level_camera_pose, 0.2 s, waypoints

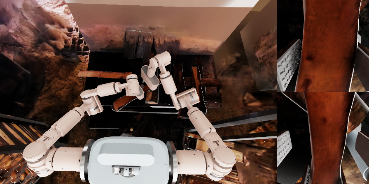R 73 1019 393, -4 100 -2, 55 1 -84, 82. L 1 1046 344, 9 99 6, 54 0 -84, 59. Camera 1238, 1 95 32, 100 -1 0
R518755348496600498555501416082 L500761336509599506554500416059

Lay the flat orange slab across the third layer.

R518761347496600498555500416082 L500761336509599506554500416019
